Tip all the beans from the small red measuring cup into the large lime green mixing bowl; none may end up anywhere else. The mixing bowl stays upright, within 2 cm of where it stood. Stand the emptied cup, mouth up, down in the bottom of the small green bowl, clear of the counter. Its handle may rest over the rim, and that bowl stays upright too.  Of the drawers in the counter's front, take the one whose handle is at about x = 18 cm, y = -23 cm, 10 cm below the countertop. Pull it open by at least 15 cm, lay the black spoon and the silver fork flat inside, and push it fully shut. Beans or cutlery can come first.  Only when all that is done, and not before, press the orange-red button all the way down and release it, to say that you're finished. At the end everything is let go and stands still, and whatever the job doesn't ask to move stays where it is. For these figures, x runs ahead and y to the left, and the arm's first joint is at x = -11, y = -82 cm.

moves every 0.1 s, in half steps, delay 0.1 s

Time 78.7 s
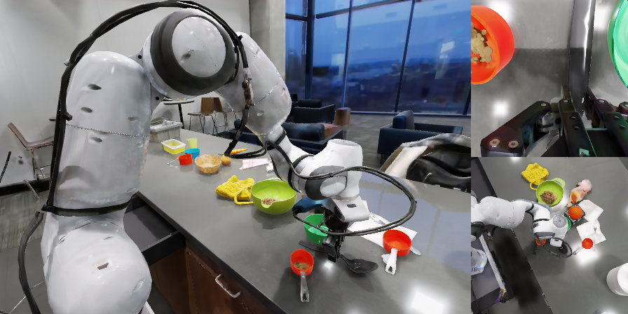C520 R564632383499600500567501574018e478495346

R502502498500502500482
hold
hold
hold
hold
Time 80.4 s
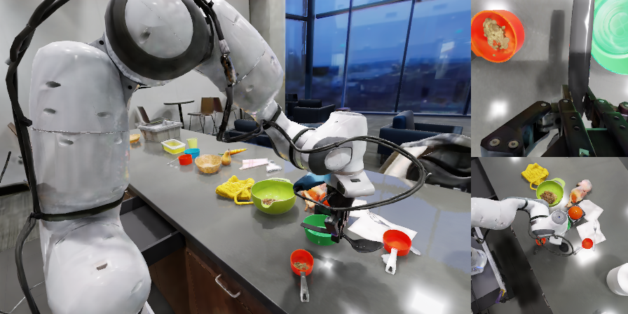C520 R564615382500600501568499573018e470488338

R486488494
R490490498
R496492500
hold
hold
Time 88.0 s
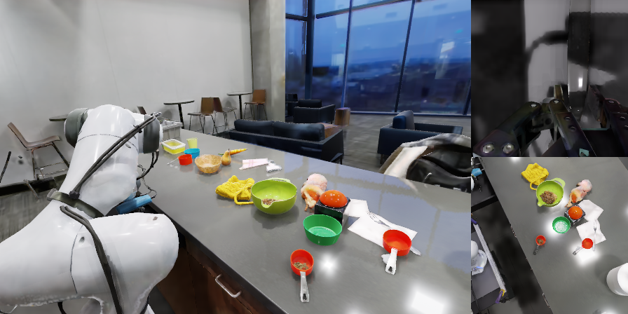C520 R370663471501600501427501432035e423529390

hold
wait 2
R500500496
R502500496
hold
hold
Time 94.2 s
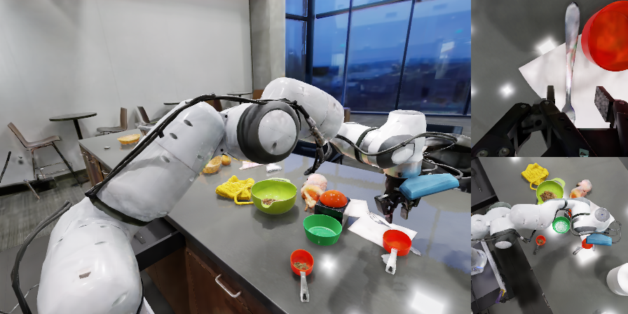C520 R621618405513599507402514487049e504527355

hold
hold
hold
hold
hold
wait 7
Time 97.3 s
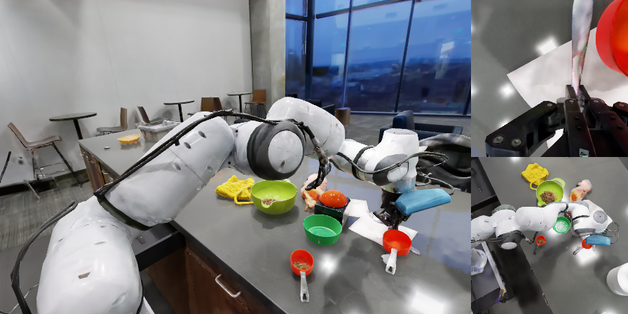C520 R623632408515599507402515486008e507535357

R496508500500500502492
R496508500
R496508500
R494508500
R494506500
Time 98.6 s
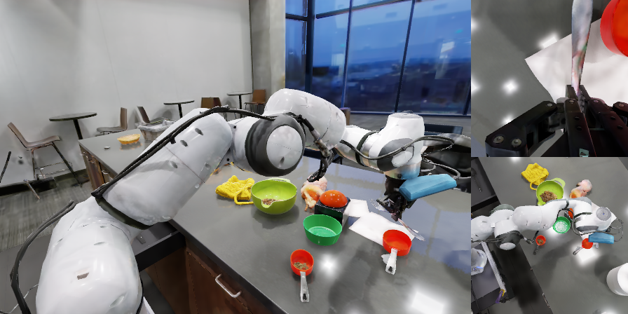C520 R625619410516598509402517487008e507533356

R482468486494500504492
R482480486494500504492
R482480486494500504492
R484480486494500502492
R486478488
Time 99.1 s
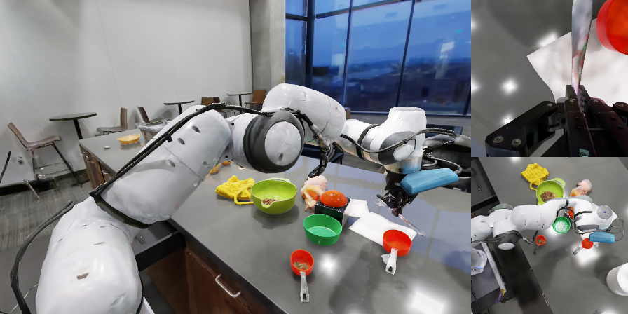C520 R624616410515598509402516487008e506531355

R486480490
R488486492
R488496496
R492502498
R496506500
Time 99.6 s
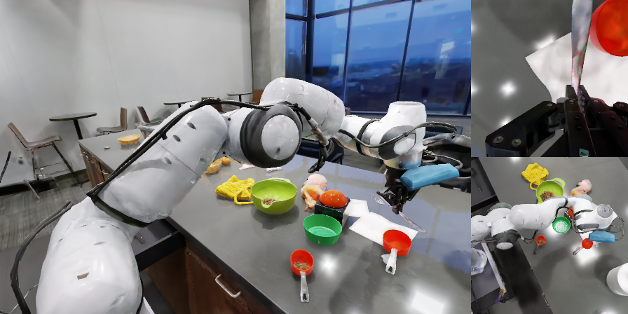C520 R623613408514599508402515487008e505528355

R502504500
R506502500
R508500502
R508500502
R506500504
R506500504
R506500504
R506500504
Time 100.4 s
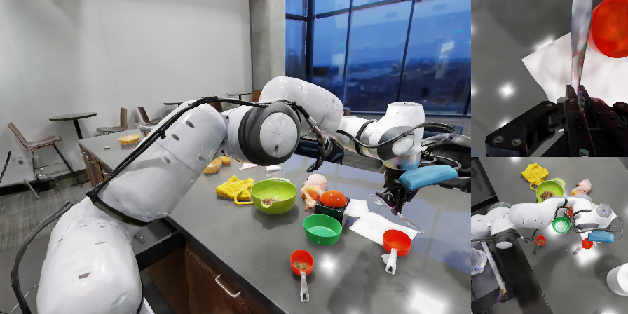C520 R622614408514599507402515487008e505527355

R504500502
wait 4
R482476510500498502492
R464450517
R427410530500492502492
R393378535500490504492
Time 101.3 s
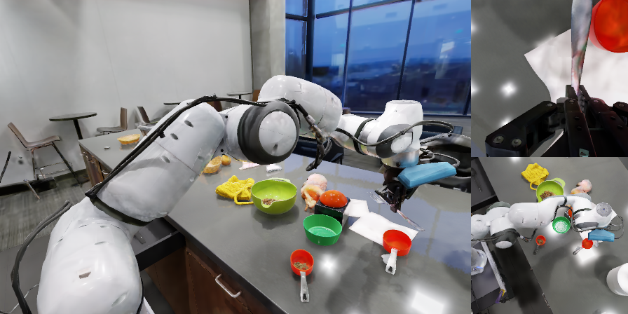C520 R622611410515599508402516486008e503525356

R347380538498488508492
R313396535496488510492
R287440528496488512492
R275478524496486512492
R271506520496486510492
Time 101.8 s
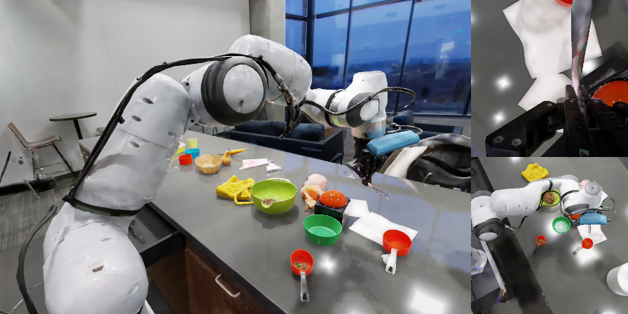C520 R599592421514599508404515478008e489507355

R277520518498488506492
R279522518498488504492
R283520518500488504492
R287514518500488502492
R293512518500488502492
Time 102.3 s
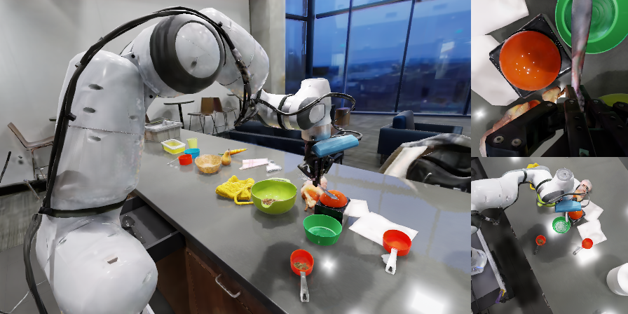C520 R561596430509599507405510470008e471493349

R297510520500488502492
R301510521500488502492
R305510523500488500492
R309510523500488500492
R311510525500488500492
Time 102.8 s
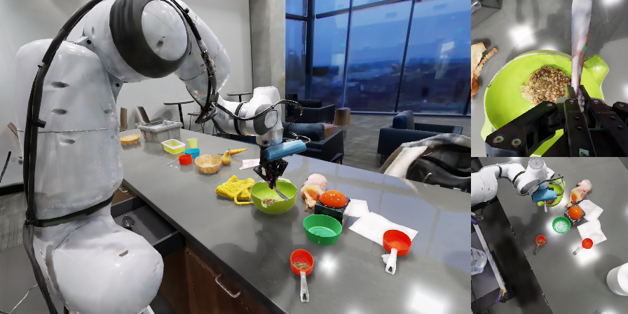C520 R523600438506600507408508462008e458486343

R313510527500488500492
R315510525500488500492
R317510525500488500492
R317512521500488500492
R319512519500488500492
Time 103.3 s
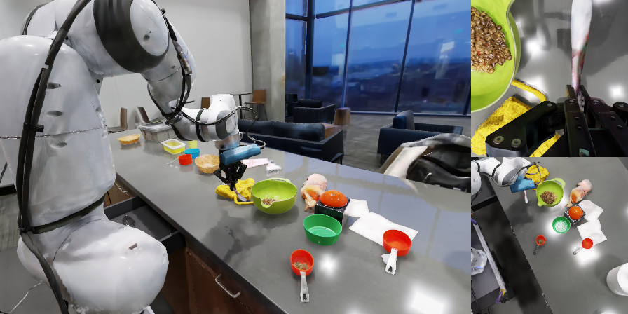C520 R487604446503600506411506454008e450484341

R320514515500488500492
R322516511500490500492
R322518507500490500492
R322520507500488500492
R322524505500488502492
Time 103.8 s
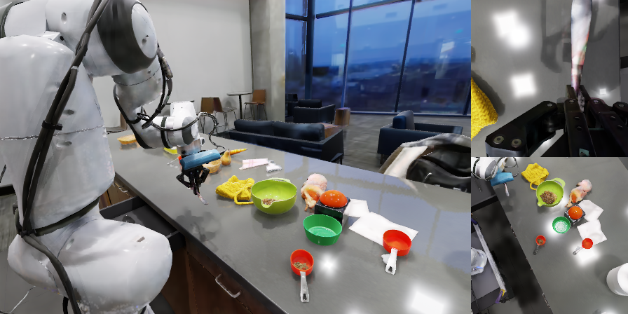C520 R450608449501600506415504447008e444484342

R322528505500488502492
R322534505500488502492
R320536505498488502492
R318536507498488502492
R316534513498490502492
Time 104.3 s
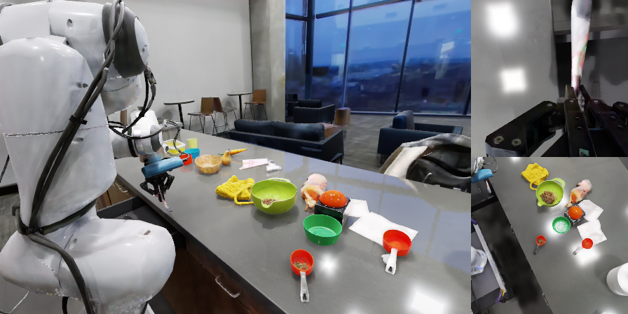C520 R415613448500600506420503440008e438485346

R313536519498490504492
R313540521498490504492
R331566523498490504492
R347592524498492504492
R389626525498494504492
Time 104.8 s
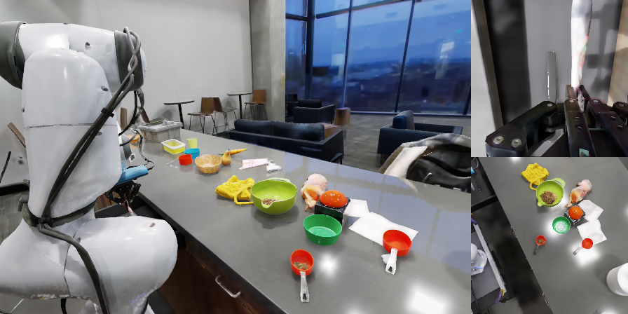C520 R381620447498600505425502434008e432491357

R423650528
R461666531
R483670532
R491650530
R493626528
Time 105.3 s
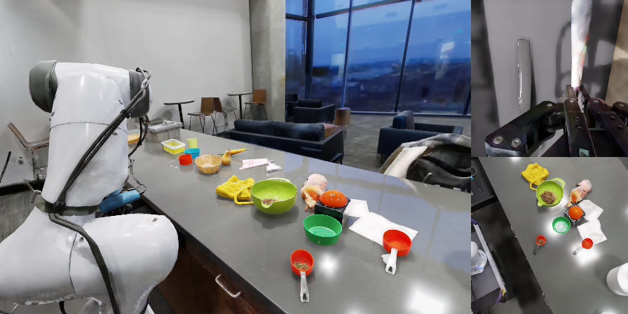C520 R369646447496600504427500432008e426505374

R491596526
R491576526
R493546524
R495526522
R497510520
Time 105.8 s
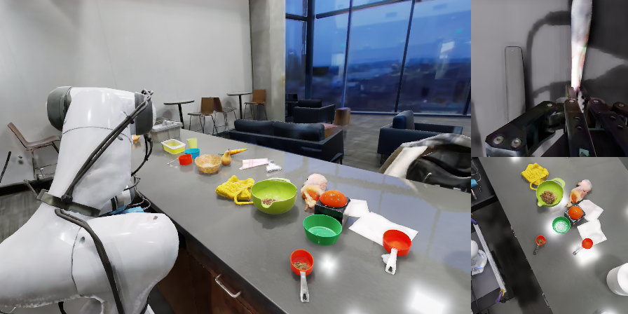C520 R368663448495600503427499432008e423516382

R500504518
R502502516
R504504512
R502504510
R502504506
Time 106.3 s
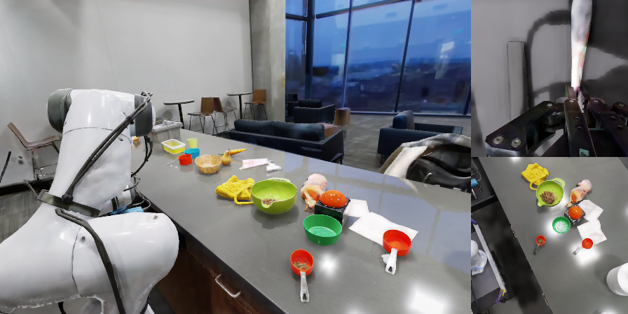C520 R368663450496600504427500432008e422517383

R500504502
hold
hold
hold
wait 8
R502500498498500498528
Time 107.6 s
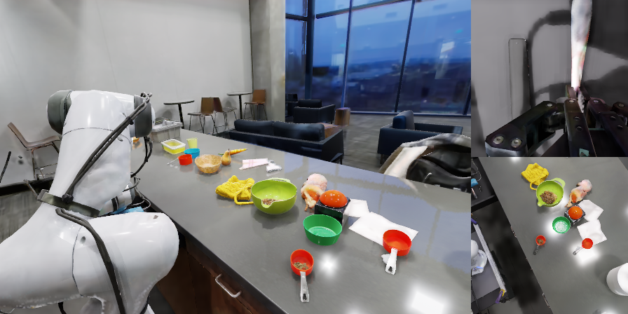C520 R368664451496600505427500432008e422517383

R502500498500500500528
R500500498500500500526
R498498502500500500517
R498496502502500500509
R498496504
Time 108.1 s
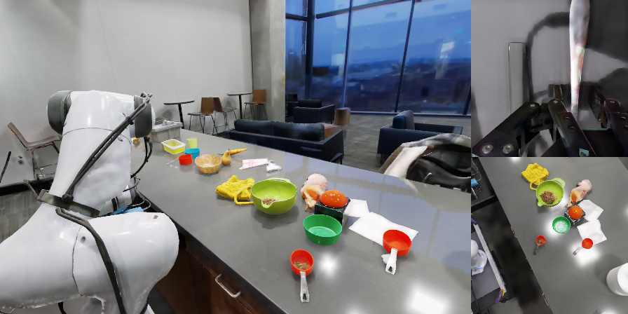C520 R368664450497600504427500432035e422517383

R498496504
R498496504
R500496504
hold
hold
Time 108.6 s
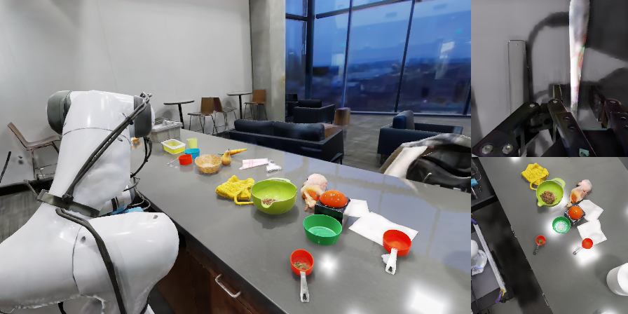C520 R368664450497600504427501432036e422517383

hold
R502464498
R504432494
R506378490
R511338478
R504330436502500492464
R497338398508500482464
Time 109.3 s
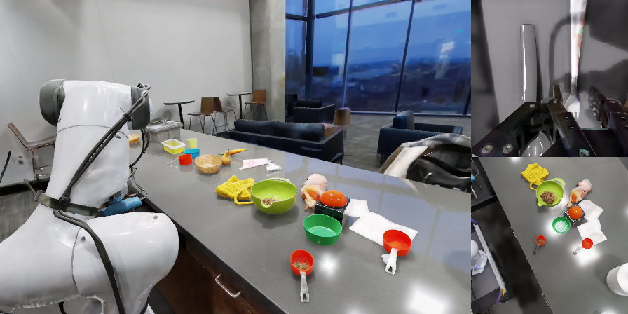C520 R367650453497600508426503433034e422510377

R480394349519500469467
R467446317529502457477
R457484303535502451486
R457504303537502449495
R468530335539504447500
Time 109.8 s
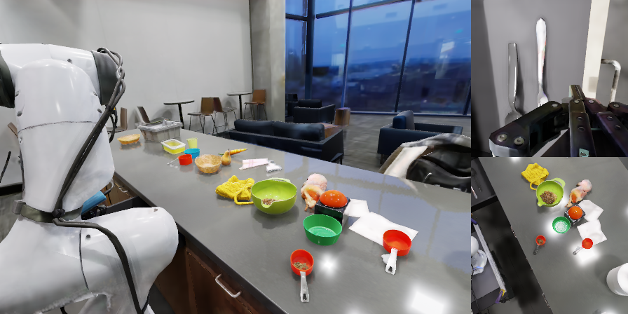C520 R358634429519595523430530435000e416496358

R478550369543504447500
R496588426541504449500
R505624470537504453500
R520634513531504459500
R529634537525504463500
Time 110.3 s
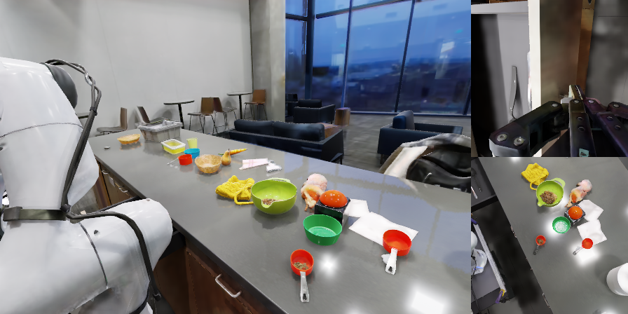C520 R355644406546575547444566449000e398502351

R537602549519504471500
R541566553513504476500
R537534545508502484500
R531514535504502488500
R531506527502500490500
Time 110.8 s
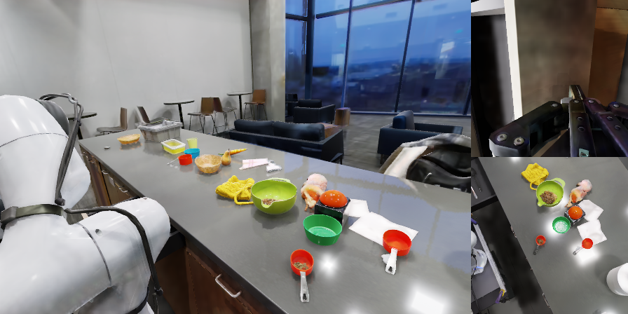C520 R362658415557561555454579460000e385517357

R531506521502500490500
R553508537504500488500
R576508556506500484500
R604508577509502480500
R622508589511502478500
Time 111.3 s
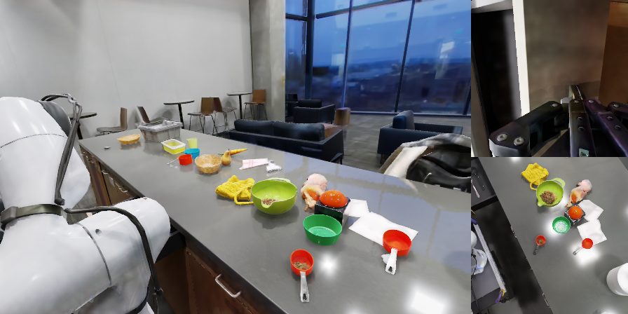C520 R367657423559556558458583464000e385518358

R631510594511504476500
R633510594511504476500
R632510592511504476500
R628512590511504478500
R620514585506504484500
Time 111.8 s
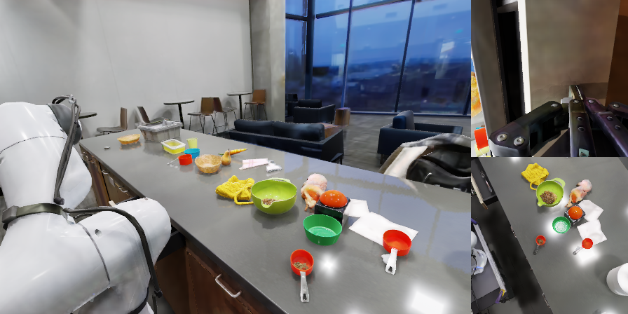C520 R388656442565542564468591473000e387522364

R614516581500504488500
R598518569496504492500
R584522558494502498500
R569526546492502500500
R559528536490502500500
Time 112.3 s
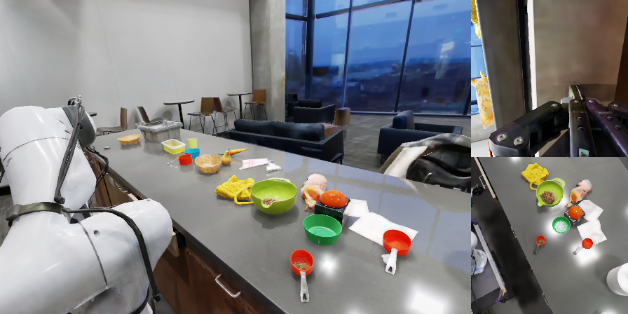C520 R406655458568534565473594478000e390525370

R543530523490502500500
R534532513490502500500
R526532509490500500500
R524532507490500500500
R526532507490500502500
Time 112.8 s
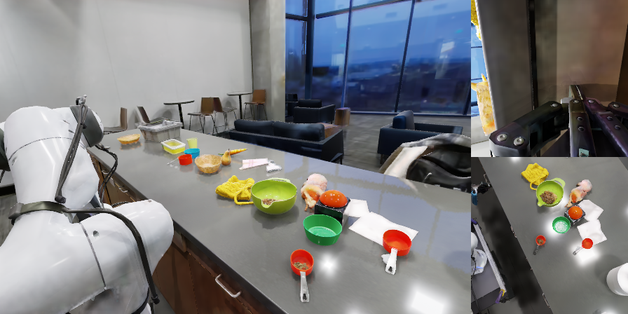C520 R412654463568534565474594479000e393525373

R528532509490500502500
R530532511490502502500
R532532511490502502500
R532532511490502502500
R530532509490502500500
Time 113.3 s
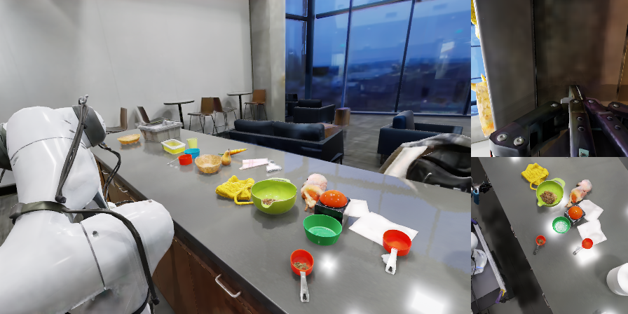C520 R414654466568534565473594479000e394526373

R500500500500500500500
R500500500
hold
R504502496
R508506492
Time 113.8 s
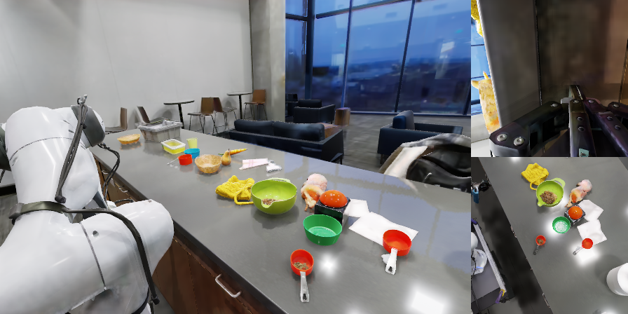C520 R412653467567533567472594481000e394525373

R510506488
R510508488
R495498472490498506500
R477490457482494514500
R448468435467488529500
R422446418455480543500
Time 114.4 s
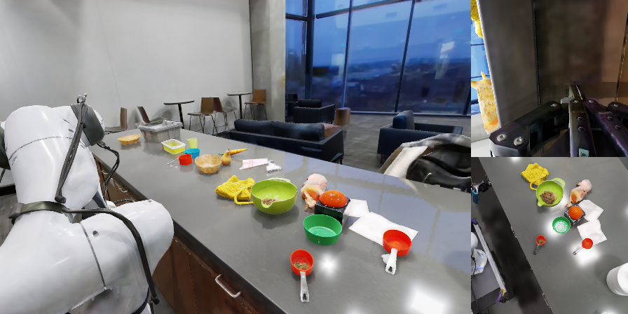C520 R411653465565537566470593478000e396522372

R434402444444476555500
R457364473438474562500
R506342504438478568500
R524372507455484553500
R534390507463488547500
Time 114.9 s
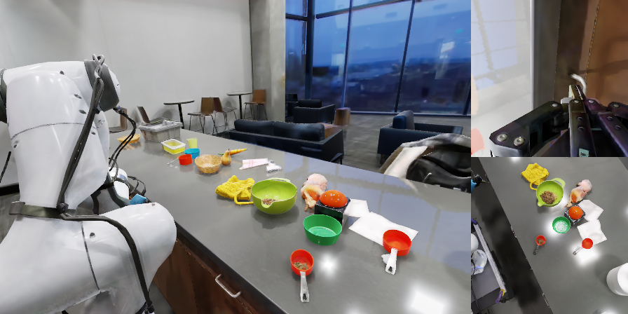C520 R402637462540574555448567447000e414501364

R520426497471488537500
R524442485469492541500
R530448487477496539500
R546444487479500539500
R556440488483500540500
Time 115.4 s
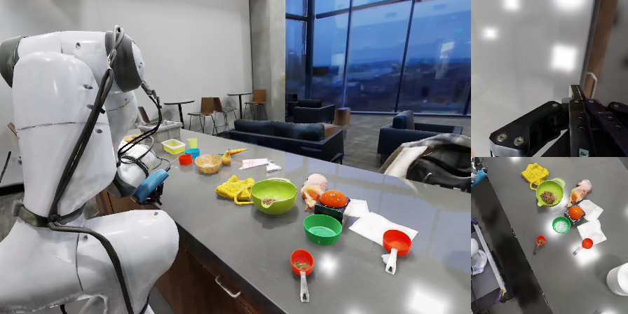C520 R411624463518590539436541435000e431491357

R575442478483506542500
R571450476489506536500
R593454467489512538500
R575462468491510530500
R599460457487516536500
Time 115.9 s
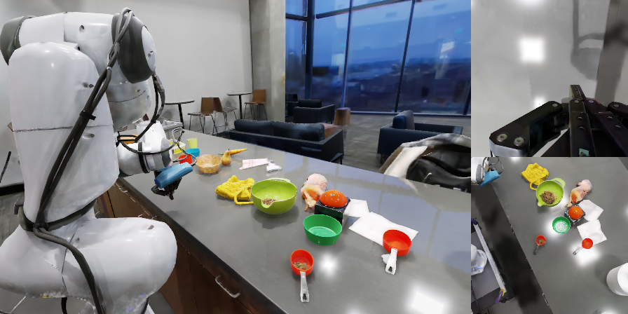C520 R426617460498596527424516437000e440487350

R623454447483520544500
R648450434483526548500
R664446430485528546500
R666448427489530542500
R660450424491532538500
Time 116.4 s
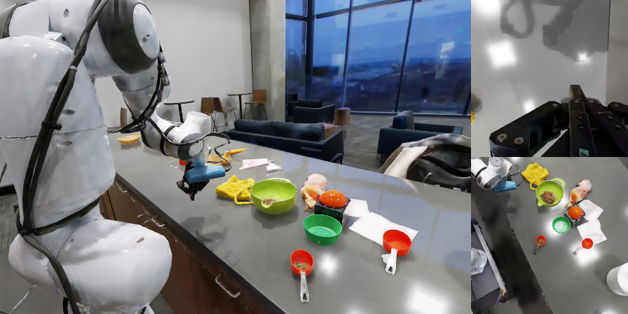C520 R452612447476596516414487450000e446484341

R654456422495532532540
R650460418495532526540
R648464412500532518540
R647466408502532514537
R645470400504532506528
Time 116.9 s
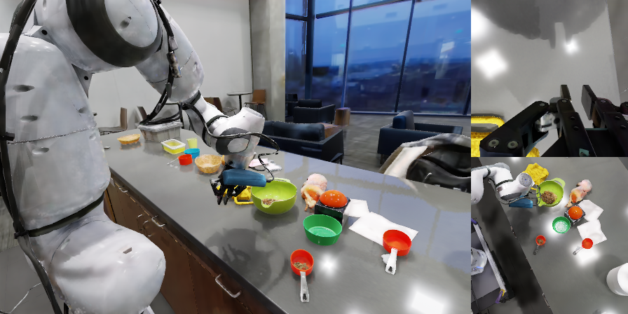C520 R483608428464592516409469471025e451483334

R641474390504532498519
R637482378506530490511
R634484370506530484500
R632488364509530478500
R634490362509530472500
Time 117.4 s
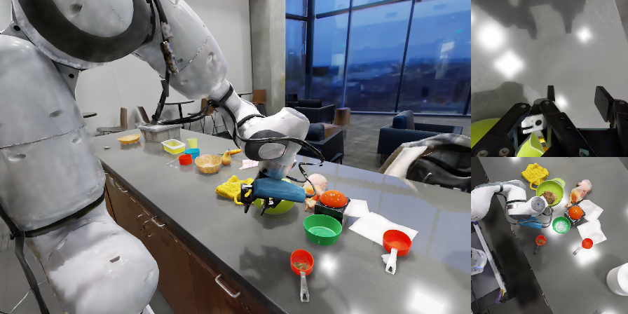C520 R509607406469592523405470491049e452482326

R626496355511530468500
R618500349511528466500
R594510345515526466500
R574516342517524466500
R544524343521522469500
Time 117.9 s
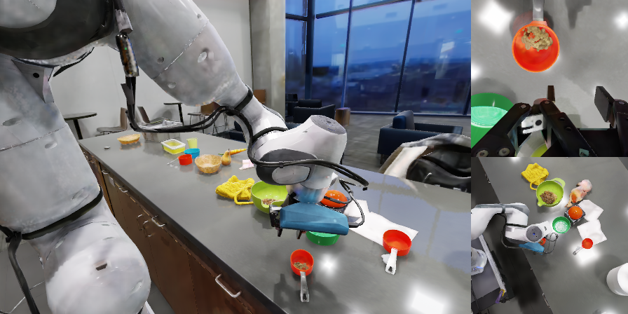C520 R531609378489594531401485508049e449481317

R524526351525520469500
R505524372525516473500
R495520392521514475500
R498506434515510480500
R505494468510506484500
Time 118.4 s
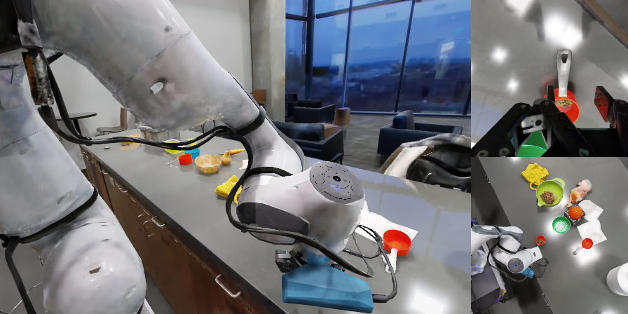C520 R533617352504591542402496517049e445481307

R512484490506504488500
R520482497504504488500
R522484497502504490500
R522486495502504490500
R516488496502502492500
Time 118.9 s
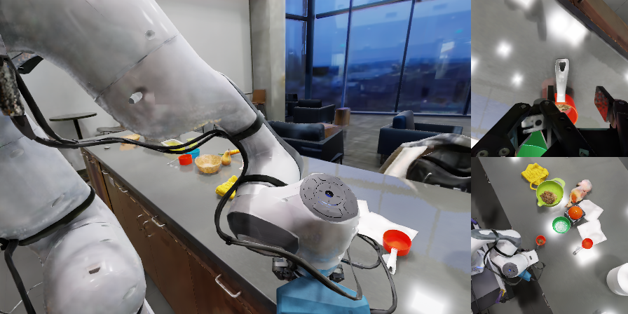C520 R532617350507590544402499518049e442481304

R510492496502502494500
R504494498
hold
hold
hold
